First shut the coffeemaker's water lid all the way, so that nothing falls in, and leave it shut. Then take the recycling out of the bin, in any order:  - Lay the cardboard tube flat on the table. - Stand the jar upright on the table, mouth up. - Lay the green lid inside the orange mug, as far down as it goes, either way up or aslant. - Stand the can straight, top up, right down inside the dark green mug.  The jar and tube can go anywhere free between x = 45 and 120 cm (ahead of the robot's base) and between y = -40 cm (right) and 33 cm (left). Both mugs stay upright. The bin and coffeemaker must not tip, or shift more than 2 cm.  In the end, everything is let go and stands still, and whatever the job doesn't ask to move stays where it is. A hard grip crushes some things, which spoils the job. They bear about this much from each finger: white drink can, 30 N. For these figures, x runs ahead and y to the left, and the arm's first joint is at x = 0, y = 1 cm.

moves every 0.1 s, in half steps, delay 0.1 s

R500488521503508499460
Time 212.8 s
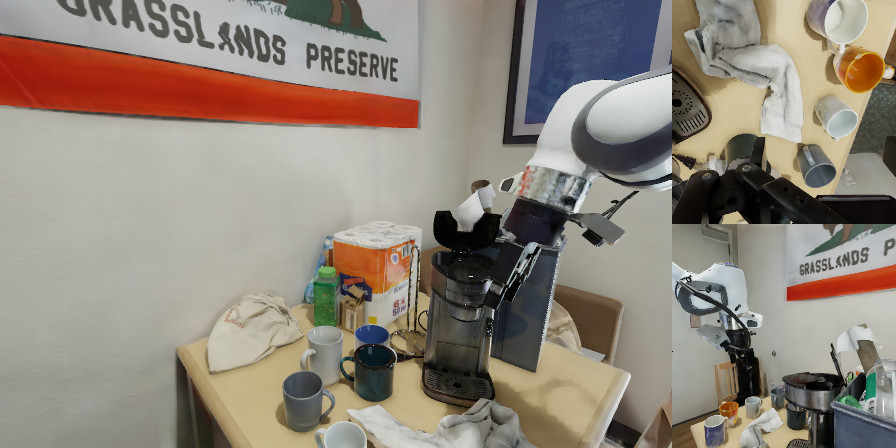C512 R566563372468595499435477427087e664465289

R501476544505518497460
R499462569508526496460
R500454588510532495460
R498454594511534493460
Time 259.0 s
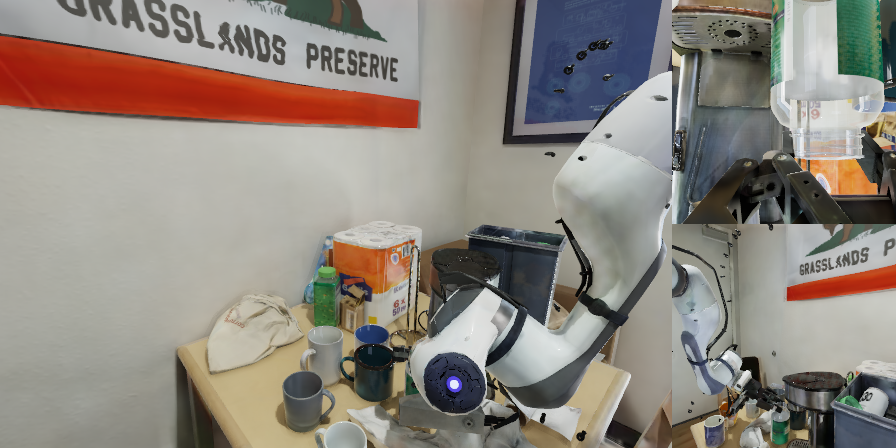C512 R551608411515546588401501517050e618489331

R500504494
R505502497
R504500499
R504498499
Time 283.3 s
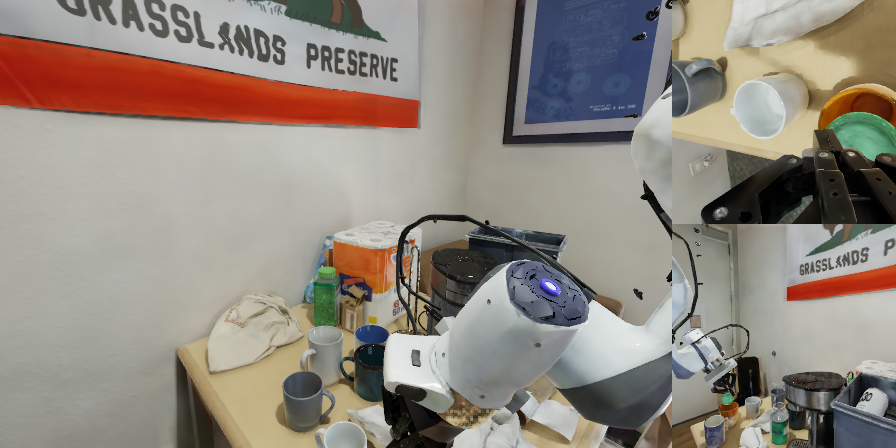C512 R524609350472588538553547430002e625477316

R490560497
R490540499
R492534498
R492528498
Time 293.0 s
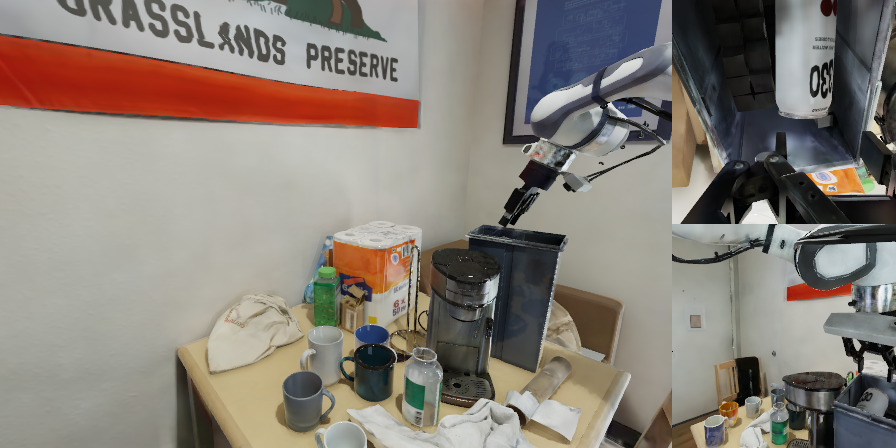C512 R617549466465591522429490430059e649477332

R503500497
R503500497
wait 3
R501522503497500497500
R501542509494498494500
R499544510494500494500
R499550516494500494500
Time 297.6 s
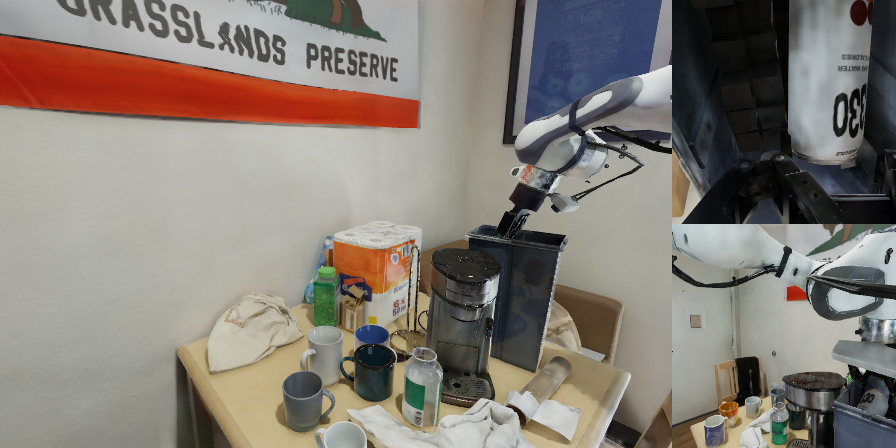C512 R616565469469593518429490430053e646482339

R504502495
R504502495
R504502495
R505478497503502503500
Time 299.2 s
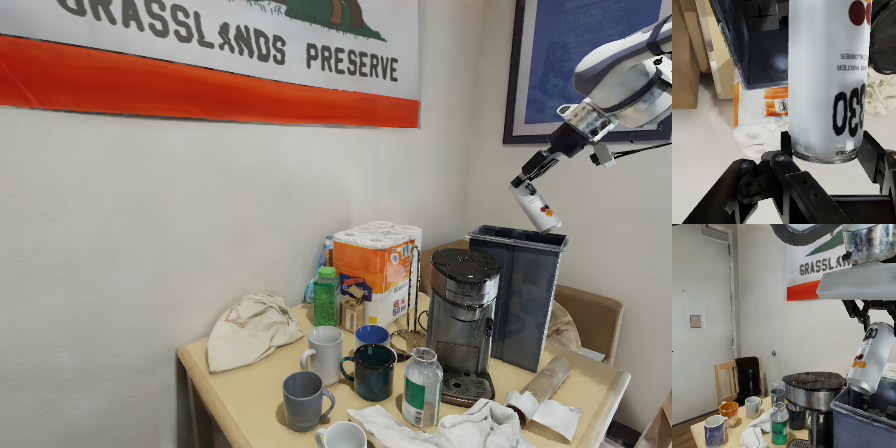C512 R621522465448575540431491428053e655471320

R484496510
R484494512
R486490512
R488490511
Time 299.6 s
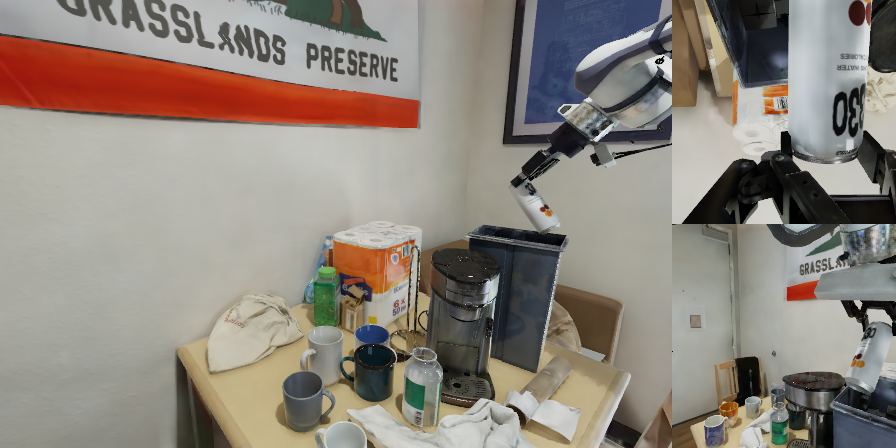C512 R620522465448575541431491428053e656470319

R493492510
R497494510
R500496508
R501498509
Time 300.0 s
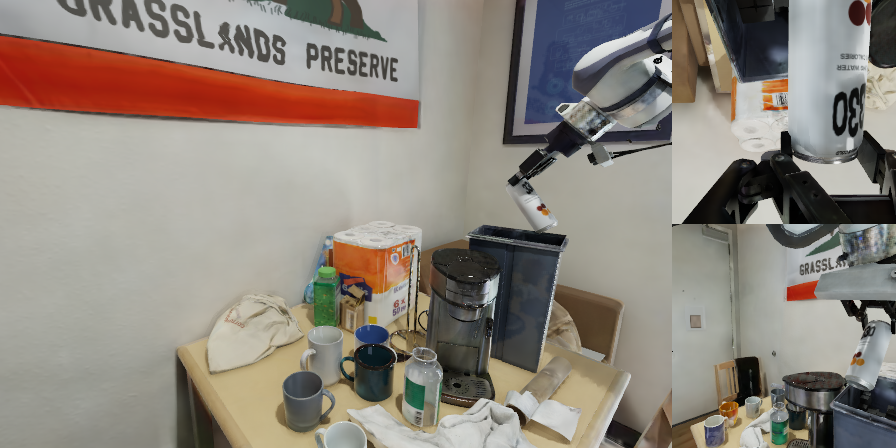C512 R619521466447574541431492428053e655470319

R500500506
R498502506
R499502504
hold
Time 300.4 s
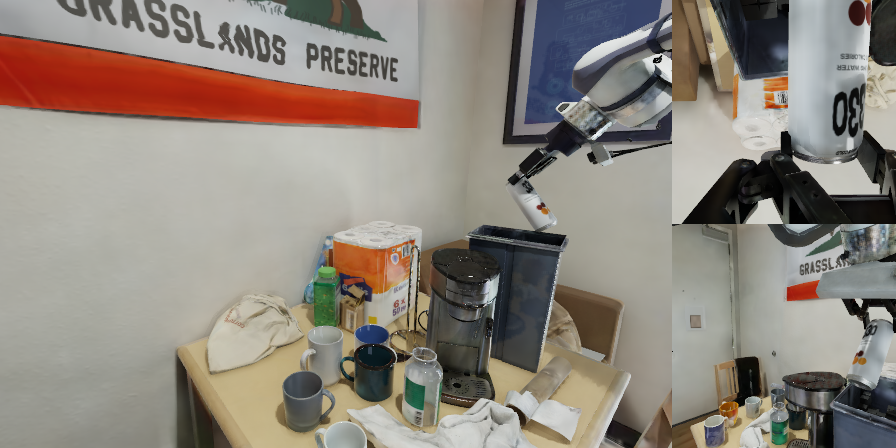C512 R619521466447574542431492428053e655470319

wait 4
R499500496
R499500496
R499500496
R481500488498510499500
R460498481498520499500
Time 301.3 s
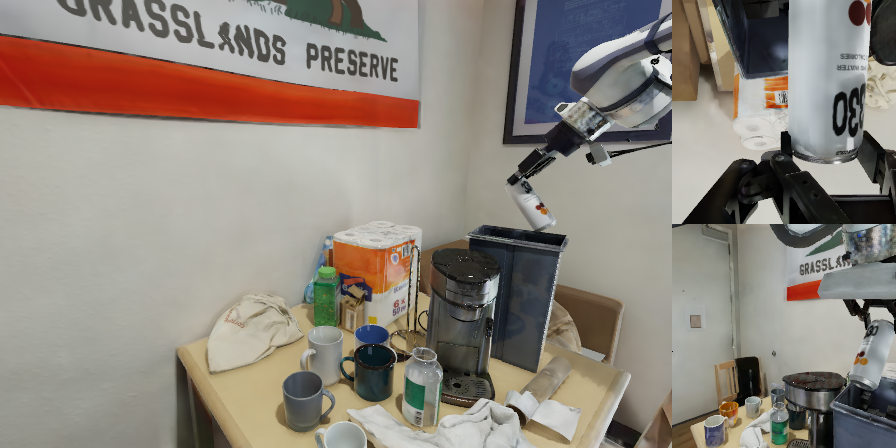C512 R618521467447574542431492428053e655471320

R436496472499532497500
R421498459500542494500
R414498448500546492500
R413496442502548492500
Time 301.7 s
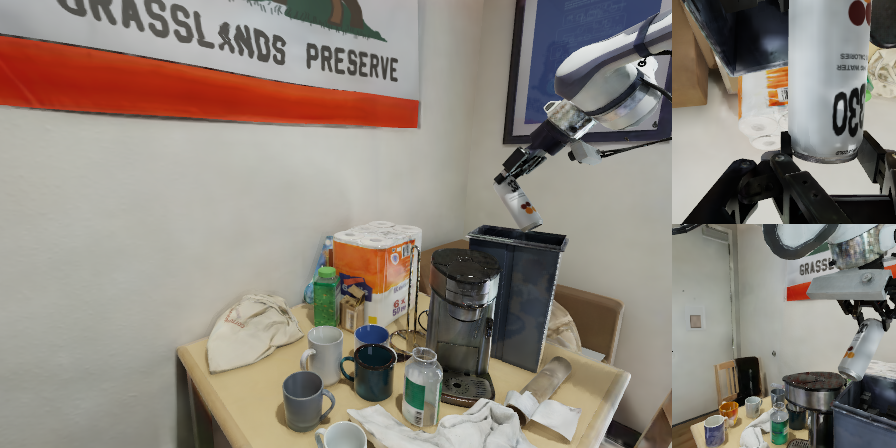C512 R609521466454575547422491439053e653470317

R420496441504548493500
R424496443504548495500
R425496445504548495500
R424494449506548495500
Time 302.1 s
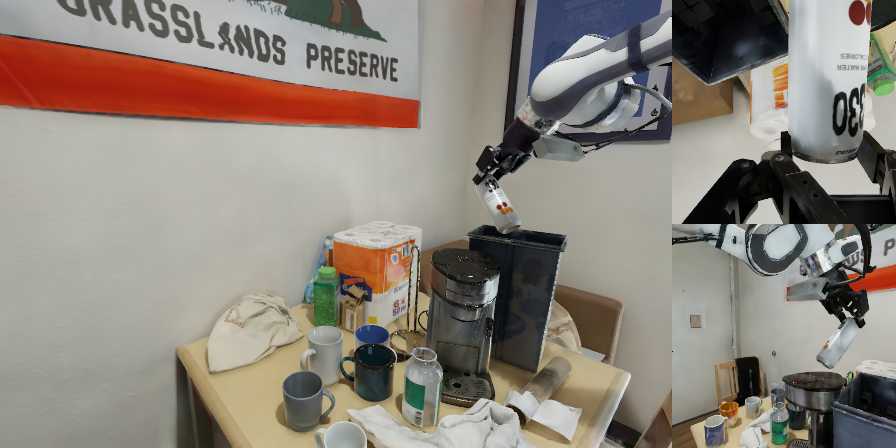C512 R595520460470577556409494459053e651468312

R421496450507546498500
R419498452507544498500
R419504452507540498500
R419508456508538496500
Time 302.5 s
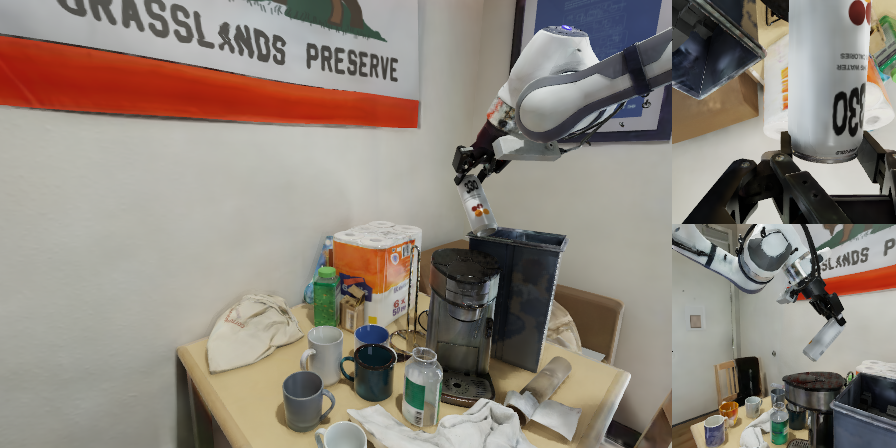C512 R582520453485577562402496481053e649468310

R418510462509536497500
R416512467510532495500
R415518471512528495500
R412522475514526496500
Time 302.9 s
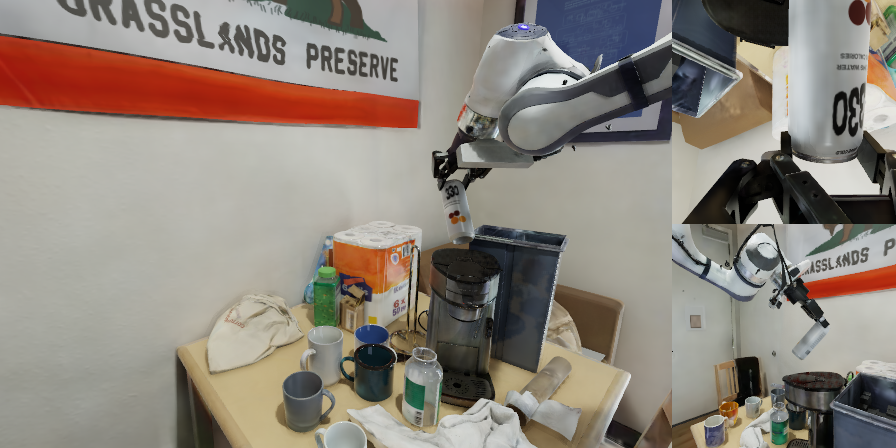C512 R570523446498575566400498498053e645469311

R413528477518522497500
R411532476518518495500
R413536475520514496500
R414538473520512496500
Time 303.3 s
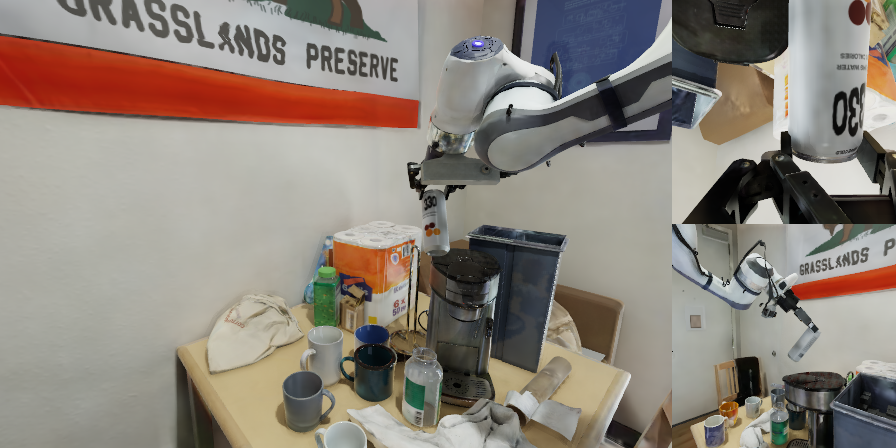C512 R558528441506571570400499509053e639471314

R416540474522508496500
R416542474525506495500
R418546474525504495500
R420548475525502495500
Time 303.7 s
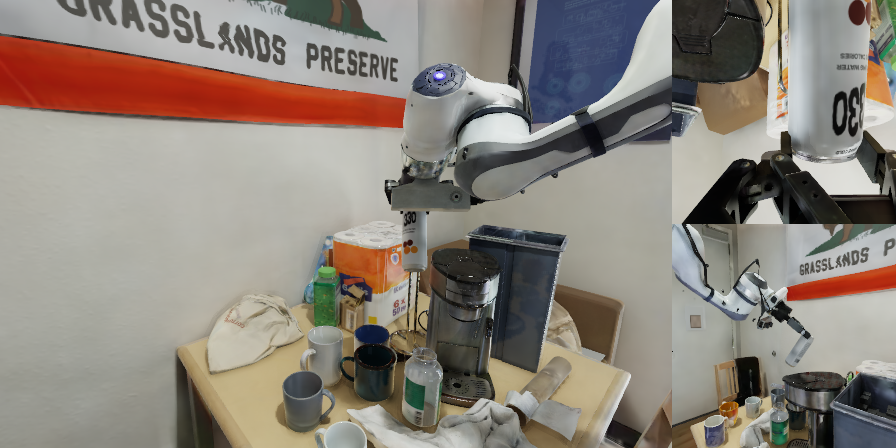C512 R546535437511565575401500514053e633474316

R422554476526500496500
R425558479526500496500
R431566480528500496500
R436570484528500496500
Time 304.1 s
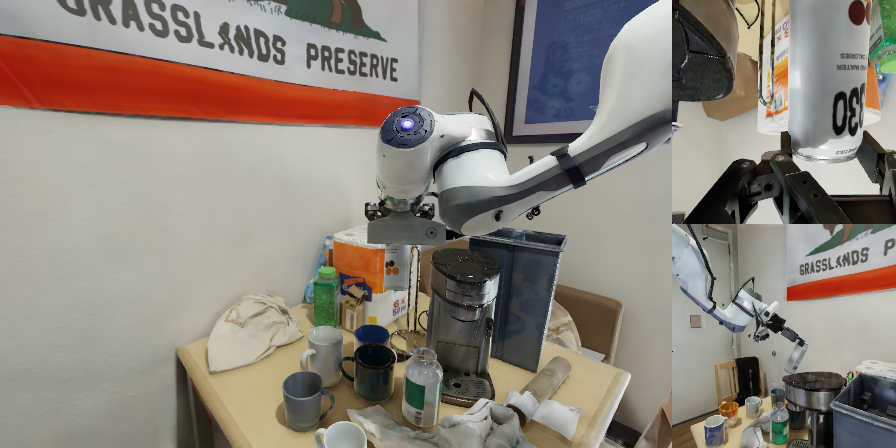C512 R537545433513556581401501516053e625478318

R443574488528500496500
R448578492528500496500
R456580499528500496500
R462580501528498496500
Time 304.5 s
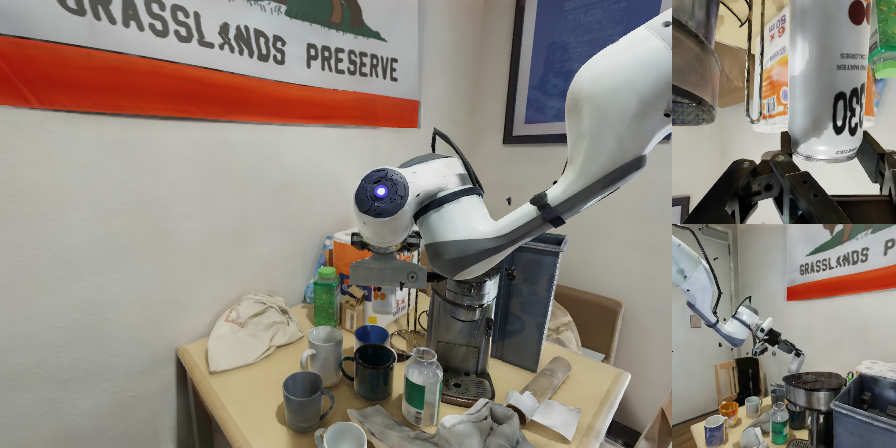C512 R531558431516547587402501518053e617483320

R470554501522498496500
R474548502520496498500
R476538503518496497500
R479534502518496497500
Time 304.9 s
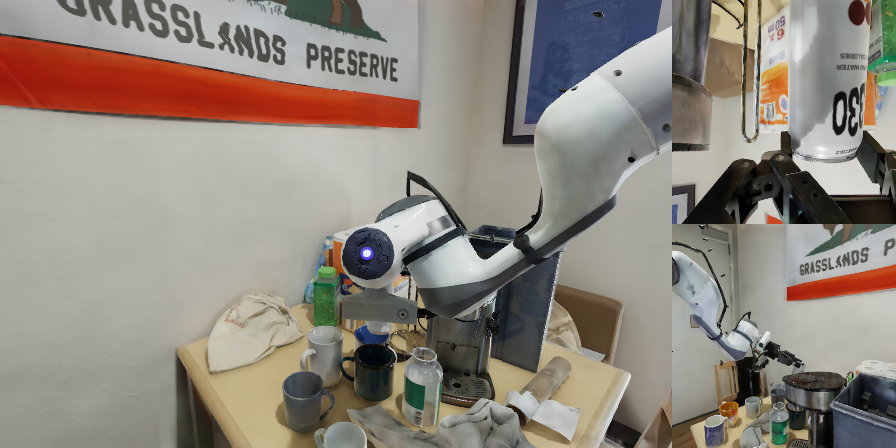C512 R529569432518539590402501520053e610489322

R479528500515496498500
R480526498515494498500
R480520498513494498500
R480516496513494498500
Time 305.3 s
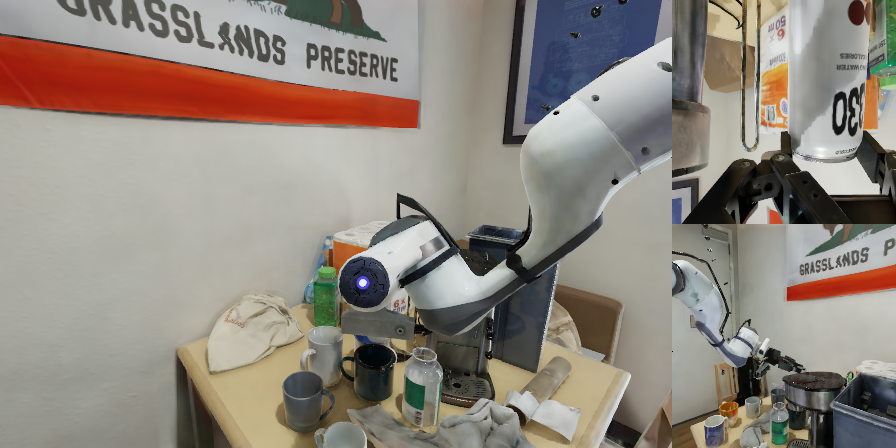C512 R529575433520535592402500521053e607493323

R480514496511494497500
R478512495511494499500
R478512495511494499500
R480512496511494499500
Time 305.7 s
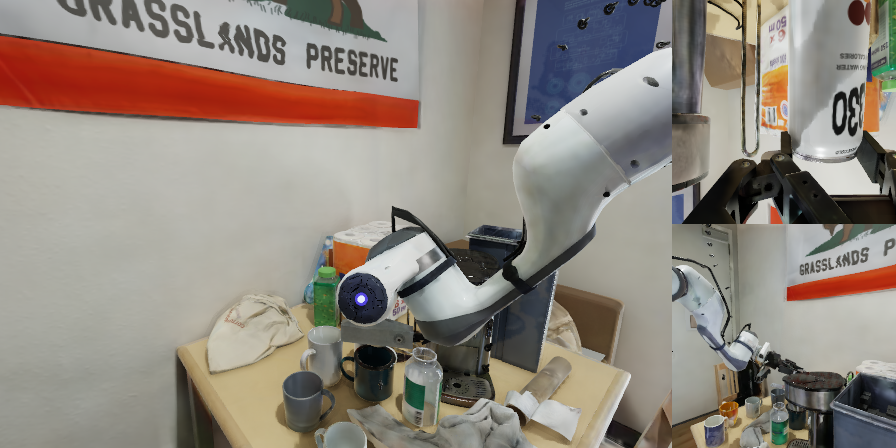C512 R529578433520532592402500521053e605495324

R481508494511492499500
R481502494509492499500
R480498492509492499500
R480494492507494498500
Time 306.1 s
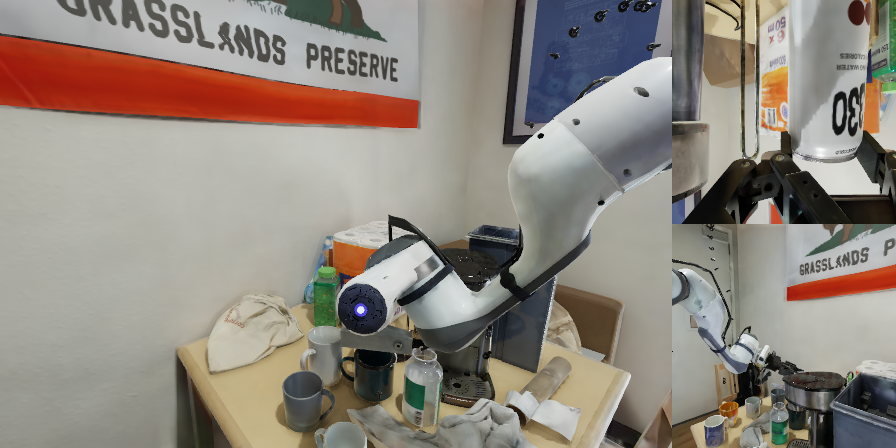C512 R529580434520531593402500521053e604496324

R480494492507494498500
R482494492507494498500
R484496491505494497500
R491500495
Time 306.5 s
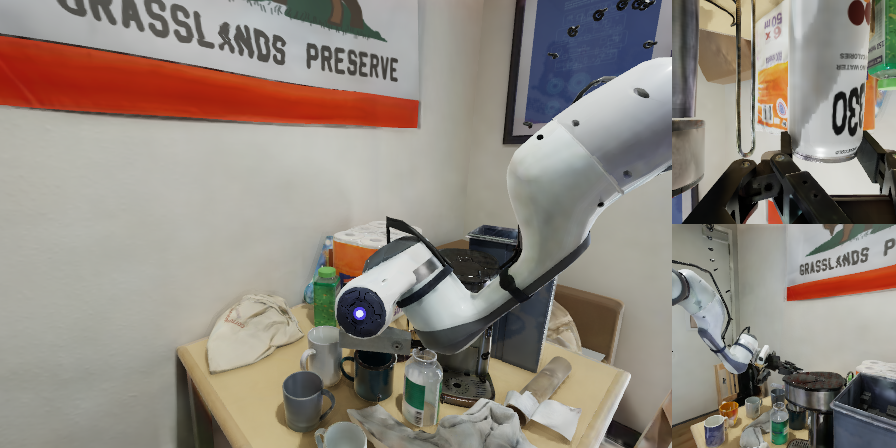C512 R527580433519529594402500520053e604496323

hold
hold
hold
hold
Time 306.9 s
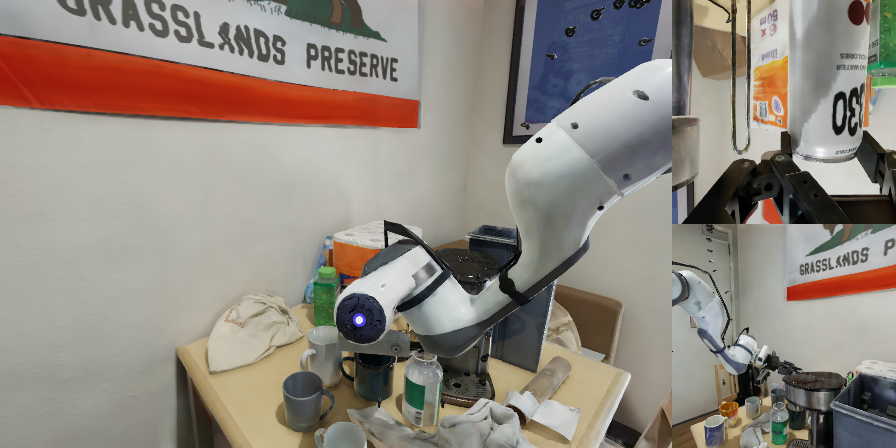C512 R526580433518528594402500518053e603497323

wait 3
R501524498
R501546498
R499572496
R497588495
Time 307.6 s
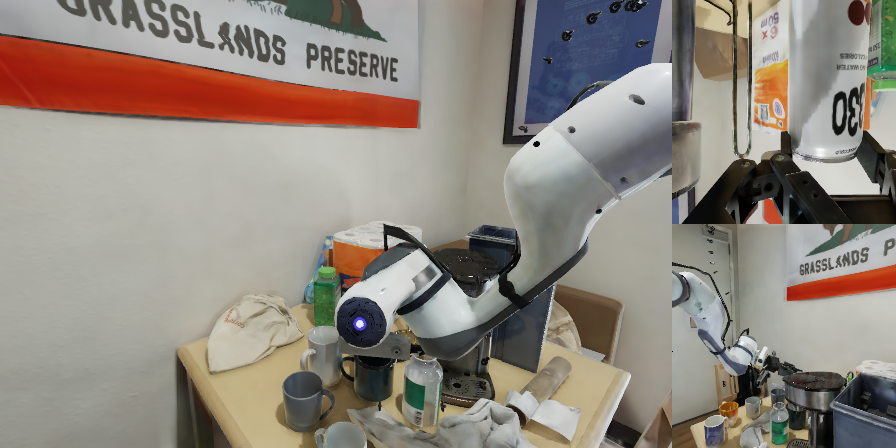C512 R527582433518528594402500519053e602498323

R495590494
R493582496
R490560499
R489548503
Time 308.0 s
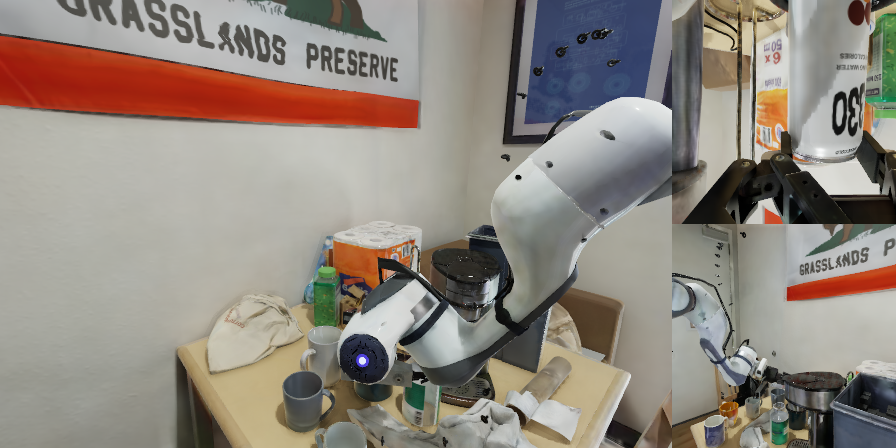C512 R528596431518528594402501519053e599503325

R488538505
R490532505
R491528503
R492524504
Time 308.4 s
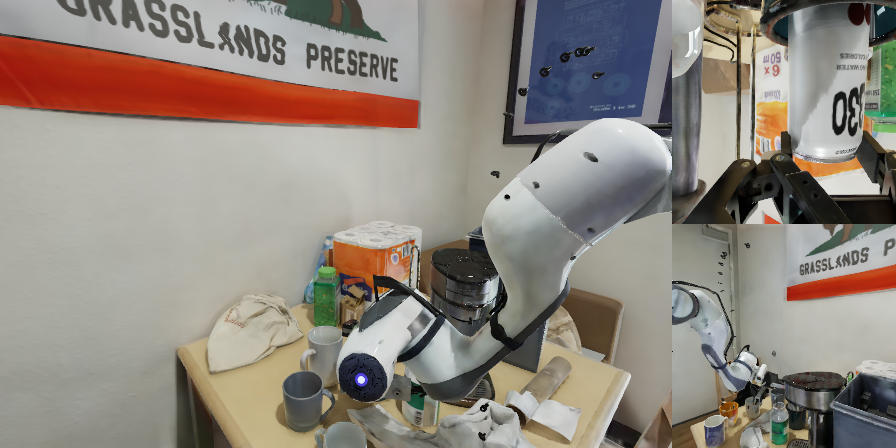C512 R527602431518528594402501519053e597507325

R492520504
R492518504
R492518504
R492520504
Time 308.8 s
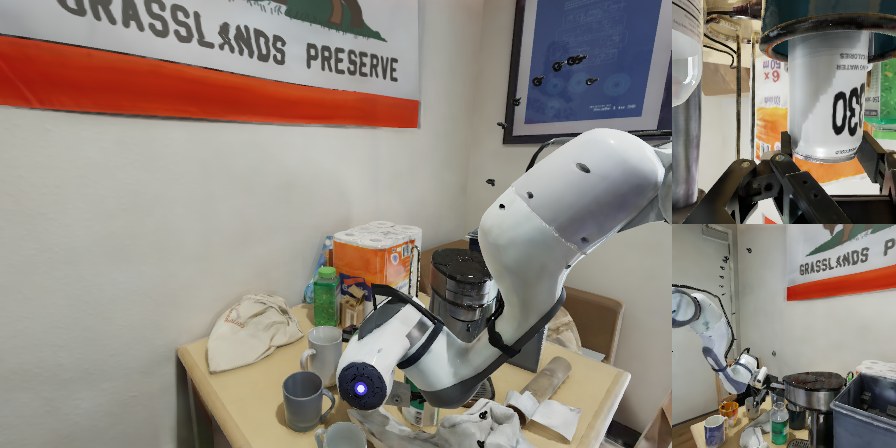C512 R527605431518528594402501519053e596509326

R492514504
R492510504
R492504504
R493502502
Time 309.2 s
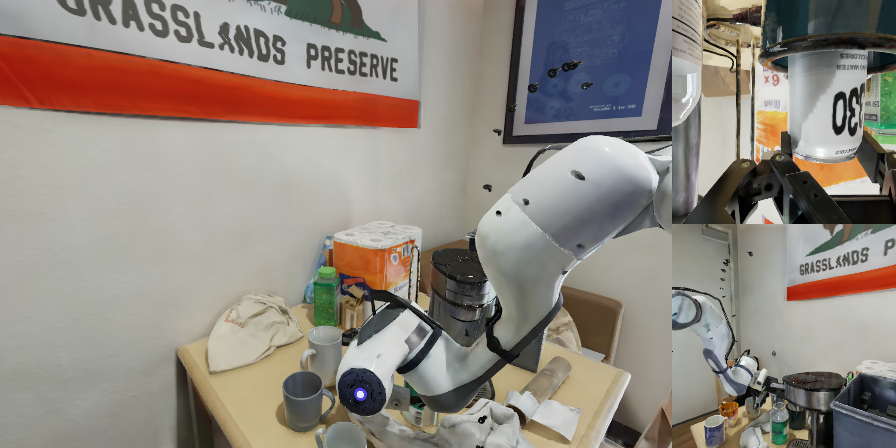C512 R527607431518528594402501519053e595511326

R493500502
R495502503
R495502503
R497502501
hold
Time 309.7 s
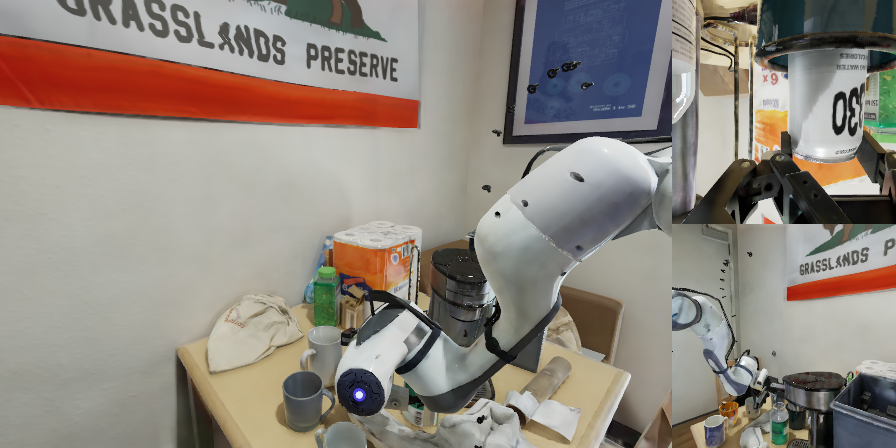C512 R527607431518528594402501519053e595511326

hold
hold
hold
R500502500499500502523
R500502500499500502523
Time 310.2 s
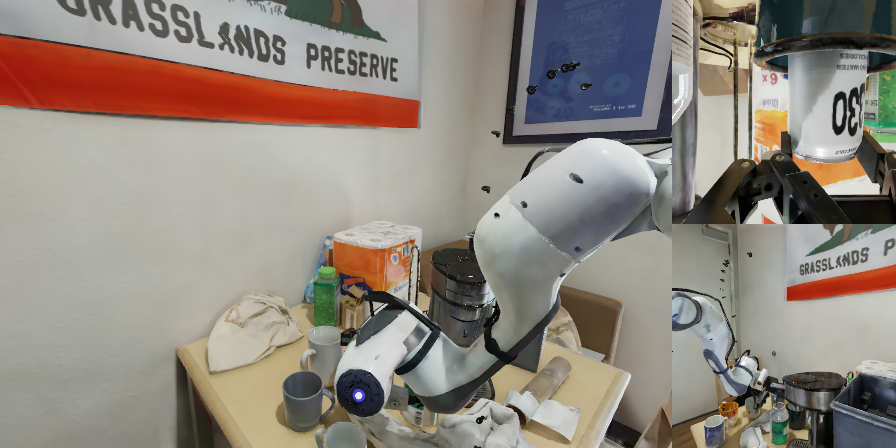C512 R526607432518527594402500519054e594511326

R500502500499500502520
R498502499500500500510
hold
hold
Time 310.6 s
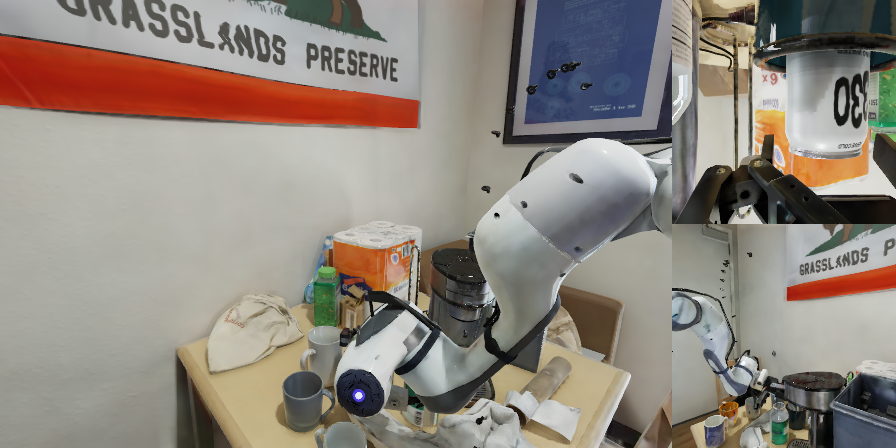C512 R526607432518527594402500519076e594511326

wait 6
R499480489
R497460476
R496436465
R499414456
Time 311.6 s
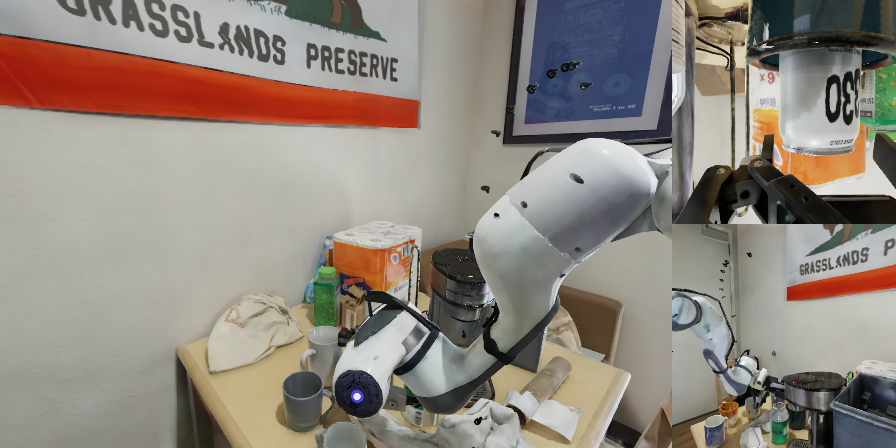C512 R524606431517527595402499518076e594511325

R510388449
R520370443495504494500
R525358439495504494500
R530354436494506492500
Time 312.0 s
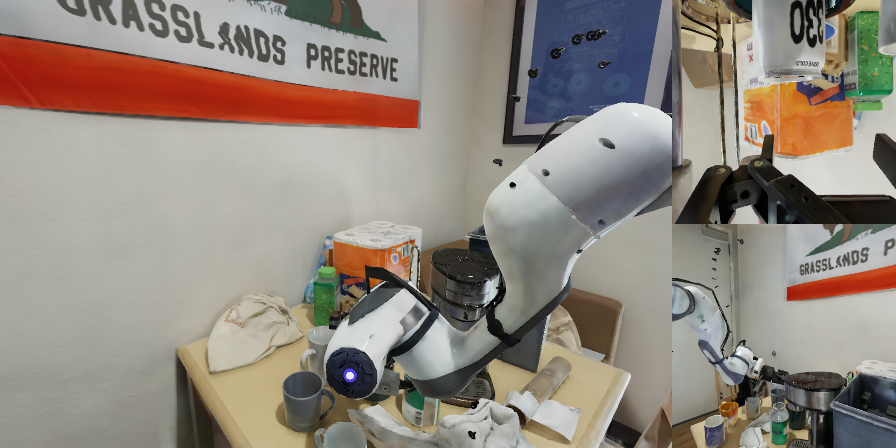C512 R520592426515526595401496516076e597504321

R534376439494506492500
R536400444494506492500
R538440458494504492500
R539472468495504490500
